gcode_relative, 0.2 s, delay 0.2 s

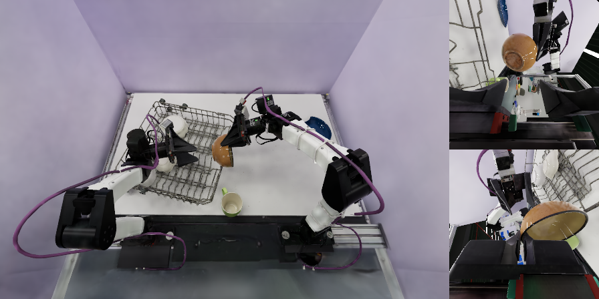R 272 10 255, -9 94 -33, 1 -33 -94, 7. L 252 122 221, 26 -96 -7, -4 -8 100, 83. Camera -111 12 857, 51 0 -86, 0 -100 0

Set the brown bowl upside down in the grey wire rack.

T1 G91 G1 X0.0 Y0.1 Z0.1 A0.1 B0.1 C0.1 S0.0
T2 G91 G1 X0.4 Y-0.7 Z-0.3 A-0.3 B0.3 C-0.3 S84.5
